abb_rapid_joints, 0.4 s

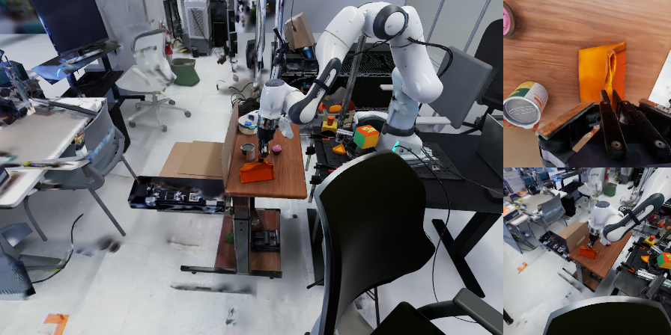R joints 10 31 8 -114 -9 152 14, 608 214 90, 13 6 -99, -19 98 3, 9. Camera 545 1175 827, 8 -77 -63, -99 -11 0
MoveAbsJ [10.4,31.5,8.4,-113.8,-8.8,152.4,13.9], vmax, fine, tool0;
g_MoveTo 8.8;

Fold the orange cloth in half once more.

MoveAbsJ [7.7,33.1,10.6,-113.5,-6.7,154.8,10.6], vmax, fine, tool0;
g_MoveTo 0.3;
